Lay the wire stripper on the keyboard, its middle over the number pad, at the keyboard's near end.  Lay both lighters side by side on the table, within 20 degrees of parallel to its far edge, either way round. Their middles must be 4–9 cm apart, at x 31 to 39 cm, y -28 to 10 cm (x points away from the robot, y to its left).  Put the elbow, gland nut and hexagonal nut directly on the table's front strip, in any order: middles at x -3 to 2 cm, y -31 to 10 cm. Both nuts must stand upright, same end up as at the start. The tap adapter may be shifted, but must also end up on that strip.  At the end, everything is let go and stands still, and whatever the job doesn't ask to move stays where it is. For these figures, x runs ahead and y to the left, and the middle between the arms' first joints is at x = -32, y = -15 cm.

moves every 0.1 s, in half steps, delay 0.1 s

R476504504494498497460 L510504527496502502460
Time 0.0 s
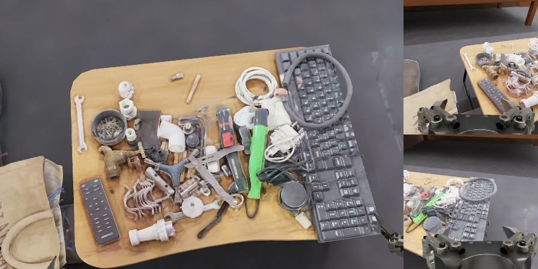C569 R583718304466557575592501540097e592683159 L424721282514559580599497485097e452685143

R453510510490498495460 L519506556492504503460
R449502512492496495460e551494519 L523498558496504504467e403506526
R445504509490494495460e668412535 L523500556494504503486e293418508
R439512507485490493470 L527514557486508503500
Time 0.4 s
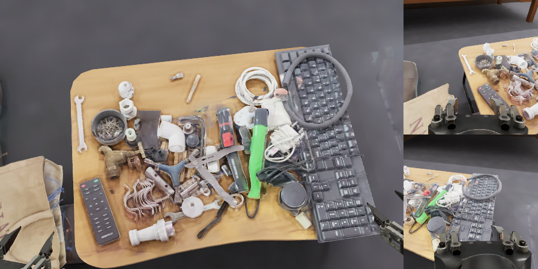C569 R576719307469561573593502538044e606678166 L426721293513562578599498485055e432682151

R426520501479486490482e742360642 L531522559481510506500e245378594
R423520503479484488494e695390682 L527522559481508508500e304404627
R423518503481484488500 L527518561483508507500
R429514506483486488500 L523512562485508507500
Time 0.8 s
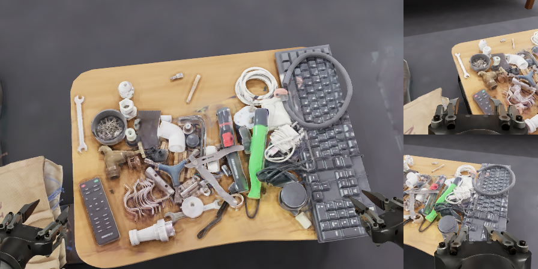C569 R563723308469573561591503542026e641658192 L433724306515571568598498480055e392663169

R433514506483488490500e563454696 L518512564487508507500e415446643
R435516504481488488500e539458696 L518512566487508507500e433446645
R446520503481490486500 L514514566487506507500
R444526501479492488500e485522647 L514514568485504507500
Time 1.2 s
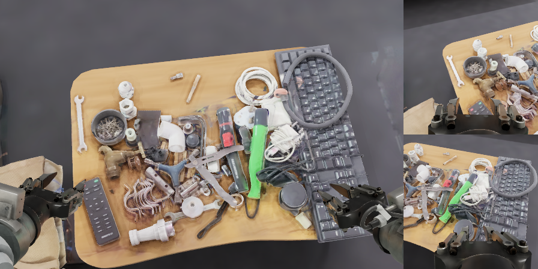C569 R551724311470580552589503546026e649655225 L438726319516578561597500475055e378655197

R436530500477492490500e472520654 L516514568485504507500e482462635
R434532500477490488500e463504665 L514516571485506507500e490450640
R430534502475490486500e449506668 L513516579483506509500e499432652
R427534504473490486500e437506665 L515518586481506510500e510426661
